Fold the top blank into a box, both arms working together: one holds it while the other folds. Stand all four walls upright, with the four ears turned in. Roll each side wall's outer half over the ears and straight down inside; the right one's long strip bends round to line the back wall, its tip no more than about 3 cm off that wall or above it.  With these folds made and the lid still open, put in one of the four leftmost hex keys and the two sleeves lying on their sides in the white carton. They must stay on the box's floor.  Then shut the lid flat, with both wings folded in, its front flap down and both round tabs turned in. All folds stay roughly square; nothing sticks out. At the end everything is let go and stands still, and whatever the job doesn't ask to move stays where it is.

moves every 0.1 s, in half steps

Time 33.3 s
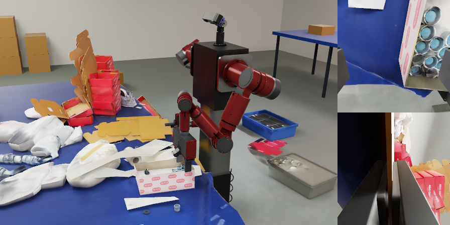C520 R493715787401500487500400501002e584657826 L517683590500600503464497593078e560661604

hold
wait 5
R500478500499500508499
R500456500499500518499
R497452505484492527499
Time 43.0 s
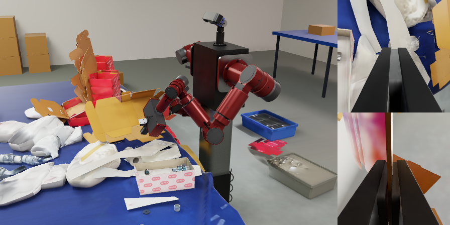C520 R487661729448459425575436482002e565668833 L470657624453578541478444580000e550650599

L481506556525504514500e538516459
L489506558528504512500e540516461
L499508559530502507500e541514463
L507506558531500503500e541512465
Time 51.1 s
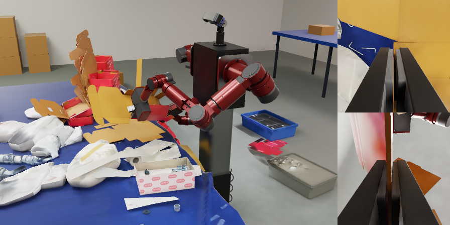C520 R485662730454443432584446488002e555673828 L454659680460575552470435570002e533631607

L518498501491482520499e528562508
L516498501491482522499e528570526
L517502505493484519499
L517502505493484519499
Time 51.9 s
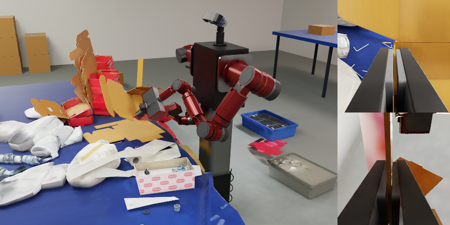C520 R485663730454444431584447487002e555673828 L459657680427562527470435570002e544652618

L507504505495496507499e519526529
L505506505e514518522
L505504505
L503502506
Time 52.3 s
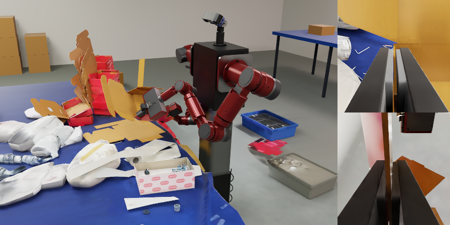C520 R485663731454444431584447487002e555673828 L460657680425562525470435570002e546655621

L503504506
L503504506
L503502506
L503502506
L503502506
L503502506
L501502506
L501504506
L503502506
L503502506
L503504504
L503502504500502500517
L503502506500502500517
L501502504500500500506
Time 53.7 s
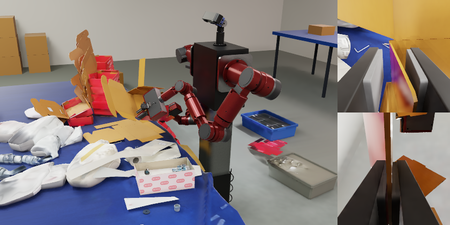C520 R485662730454443432584446488002e555673828 L460657681426562526471436571018e546655621

hold
hold
hold
L508490489
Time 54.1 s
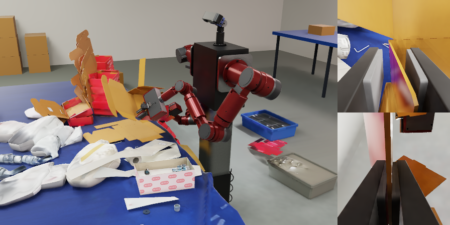C520 R486662730454443432584446489002e555673828 L461657681426562526471436571018e546656621

L517480479
R499502504497500496499 L520474474502504502507e518520513
R499504506495500493499 L522472472505506503507e527528516
R500506512490498485499 L517480481511512508500
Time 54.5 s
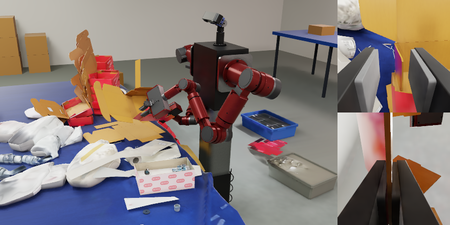C520 R485662731452443433581442491002e556672828 L465651676425559531476433570025e549659622

R499508520484496478499 L512486484514518514500
R498512525482496475499 L508488485511518508505e532524483
R498514529479496471499 L503484491511518504505e515512496
R499514531477496469499 L486488504512516502500
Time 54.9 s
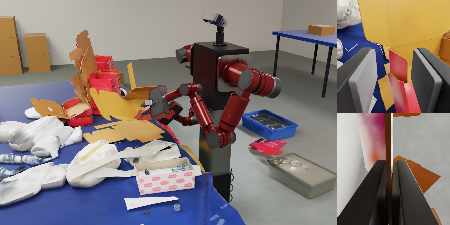C520 R485665737442444440568426504002e560671828 L466648675428550547491425565029e555662617

R497514531477494467499 L472500504510514500500
R497514531477494467499 L468504503512514502500
R499514531479496469499 L468508501514514502500
R498512527482496475499 L467514499517514503500
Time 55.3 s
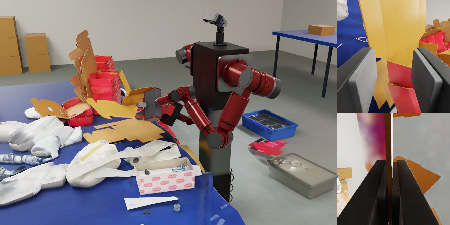C520 R484667744432449447548415520002e565669830 L459648676434543561500418557029e554661612

R498510525482496479499 L467518499519514507500
R499508516489498483499 L470522501520512509500
R500504510494500489499 L472526504518510509500
R501502506495500495499 L486518502509504505500
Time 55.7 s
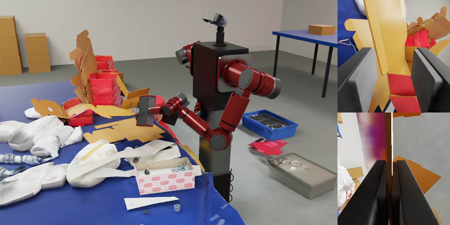C520 R484669747427453450538412528002e567667831 L453652677437529572510411545029e556661609

L498508498
hold
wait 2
L491516509507498491500
L483530521513496482500
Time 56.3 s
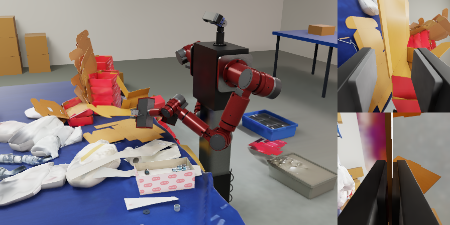C520 R484669747427453450538412528002e567667831 L452655679438530572505409542029e556661611

L477526532512496486500
L469522537507498493500
L475516532
L480508526
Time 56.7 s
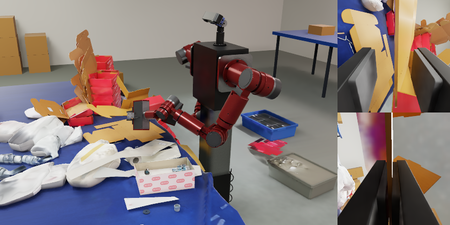C520 R484669747427453450538412528002e567667831 L446660685438530573500407538029e553660617

L488504514500500500493
L499500504500500500493
L500500502500500500486
L500500502500500500486
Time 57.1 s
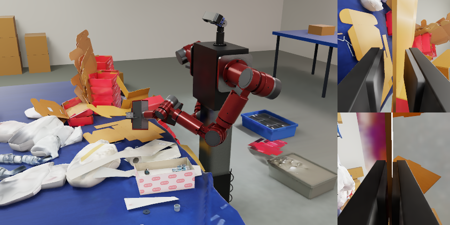C520 R484669747427453450538412528002e567667831 L445660686438530573500407538014e552660618

L500500500500500500490
L500500500500500500492
L500500500500500500495
hold
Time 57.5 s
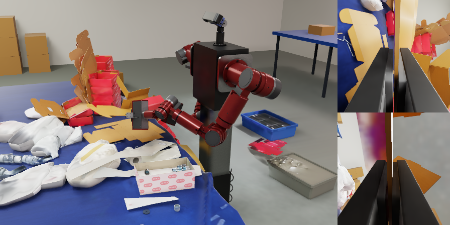C520 R484669747427453450538412528002e567667831 L446660686438530573500407538002e552660618

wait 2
L502492502495500507499
L505484503490500516499
L509480507485500523499
L511478508482500527499
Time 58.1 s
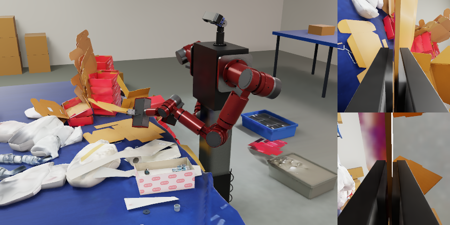C520 R484669747427453450538412528002e567667831 L447656687434527570513412546002e554662619

L514476510482502529499
L516478512482502527499
L518480511482500527499
L518480513482502527499
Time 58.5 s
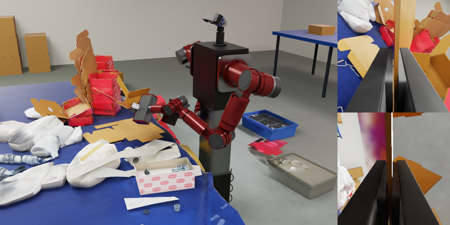C520 R484669747427453450538412528002e567667831 L450651689429522567532425558002e558665620

L519482515482502527499
L521484515482502527499
L523486515482502527499
L521486515482502527499
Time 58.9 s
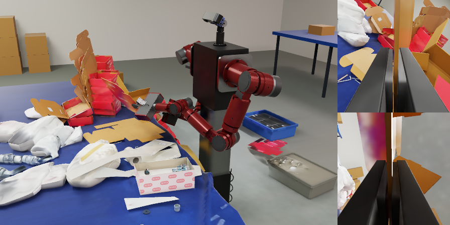C520 R484669747427453450538412528002e567667831 L454647692426515565547444568002e561667620

L523488517482502527499
L525488518482502527499
L526492520482504525499
L525492518480502527499
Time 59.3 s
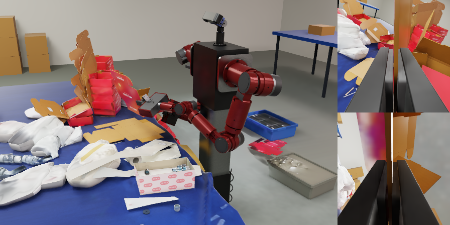C520 R484669747427453450538412528002e567667831 L459644696424508565559466573002e565670621

L527494518480500527499e530518522
L528498522482502525499e530518526
L523498519485500521499
L521500515488500516499
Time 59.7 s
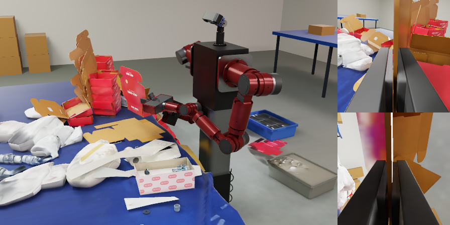C520 R484669747427453450538412528002e567667831 L464642700423503564563488577002e571673625

L511500508495500507499
hold
L500500500500500500524
L500500500500500500524
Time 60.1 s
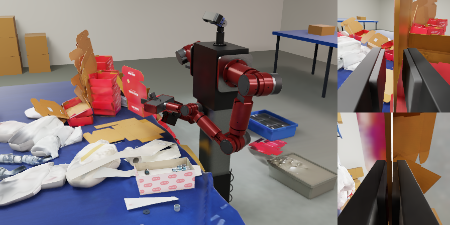C520 R484669747427453450538412528002e567667831 L465642701423502564563491577020e572674625

L500502500500500500511
hold
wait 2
L518500487
L536498472
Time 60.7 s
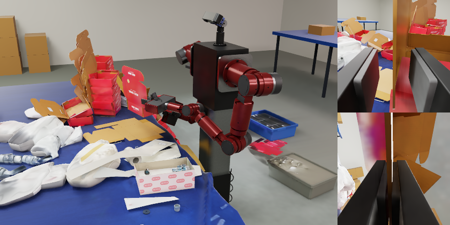C520 R484669747427453450538412528002e567667831 L467642699423502564563491577025e574674624

L539500467
L539502467
L523504482
L505504495
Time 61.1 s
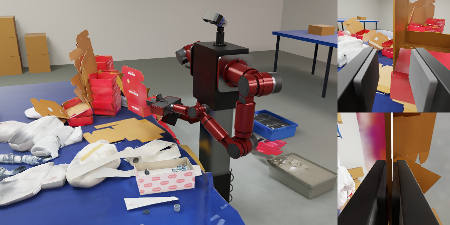C520 R484669747427453450538412528002e567667832 L474642694423502564563491577025e579676619

hold
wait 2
R479512522509496493499
R459524545516490483499
R440534570522488474499
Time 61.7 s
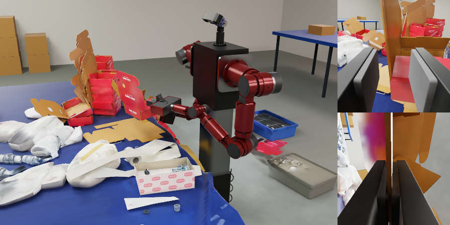C520 R477673753426465443527406522002e567665840 L474643694423502564563491577025e579676619

R430542582528486469499
R427540587528484471499
R428544582528484471499
R443550550532486471499 L492516489492498489500
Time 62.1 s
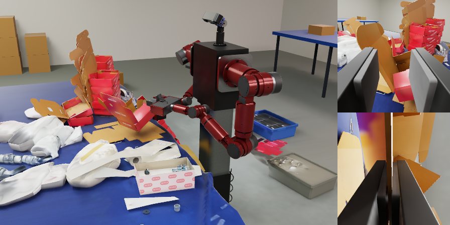C520 R463684769429498430501400502002e562659858 L473644693423505563563490577025e578675619

R458560515535484468499 L484530476486494478500
R477538506532492471499 L474540466479490469507e456484505
R490514504530500475499 L469550458476488461507e441476509
R497504505530504473499 L467544459476488463507
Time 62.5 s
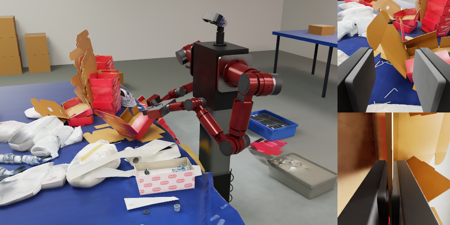C520 R460694771437534430478406474002e562662853 L468655685424536554554488584034e568671619

R501504506533502468499 L467546457474490462505
R501504506535502468499 L466548463474490462505
R498502502536502470499 L465550471474488464500e435460535
R500514498534504470499 L468564489476488465505e446464555
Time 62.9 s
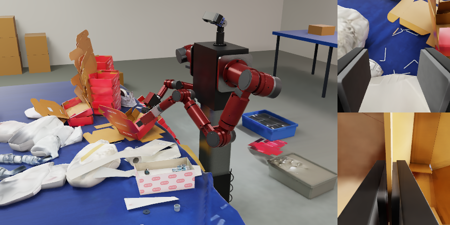C520 R462698773450568446454427449002e554671838 L462669677436567537543492590041e553662622

R500524498532506473499 L471572509478490465500
R501528496534508470499 L473580508476490463505
R499524492534508470499e409522413 L471578509476488463500
R496516486528508471499e413510409 L475564508481490469500
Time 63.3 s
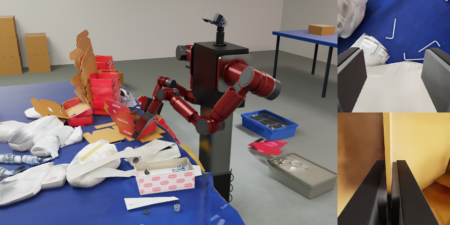C520 R463705774467590471436456437002e535676824 L456687678455587519533497594047e542651632

R495510481526510472499 L481550507484494476500
R496510485526508474499 L490524504492496487500
R494508487524506474499 L496500503
R494506489523508476499
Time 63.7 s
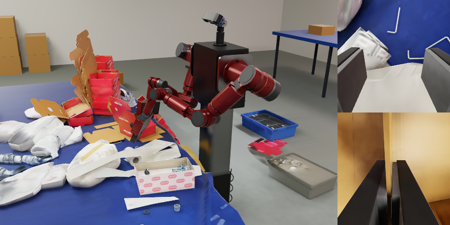C520 R464708772487599492426485435002e519675809 L454691678462592513531499595047e538645637

R494504489519508479499e454480440
R494504491515506481499e464482451
R496504488512504484499
R497500494507502493499
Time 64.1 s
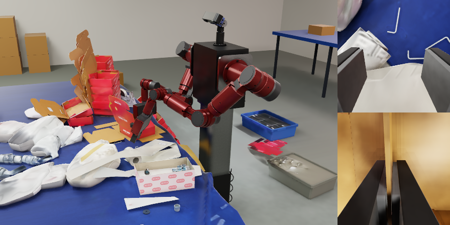C520 R463709770500600503422501437002e511671800 L454691678462592513531499595047e538645637

R497498496
hold
hold
hold
R500500500500500500519
